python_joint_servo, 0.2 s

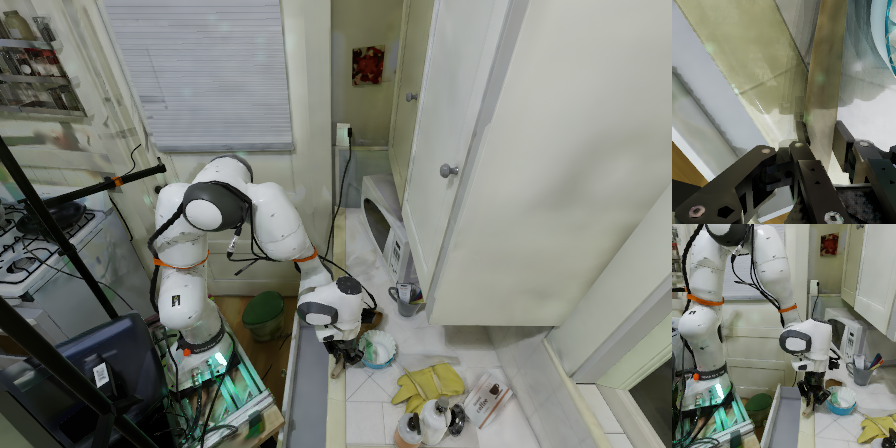R joints -20 14 -19 -149 -1 160 118, 313 -286 31, -10 -5 -99, 41 -91 1, 24. Camera -10 -688 1025, 46 62 -63, 80 -60 0
arm.servo_j([-0.342, 0.237, -0.340, -2.603, -0.018, 2.800, 2.057])
arm.gripper.move(0.024)

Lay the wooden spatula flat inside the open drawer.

arm.servo_j([-0.299, -0.025, -0.399, -2.684, -0.171, 2.633, 2.176])
arm.gripper.move(0.000)
